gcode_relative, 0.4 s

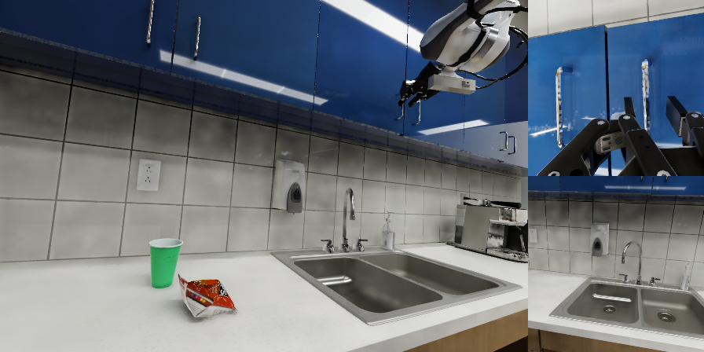R 553 -351 670, 87 -31 -38, 34 94 1, 37. Camera 29 450 297, 92 -40 6, -40 -91 8

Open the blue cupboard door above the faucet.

G91 G1 X6.3 Y-2.2 Z-2.4 A0.1 B0.1 C-0.2 S0.0
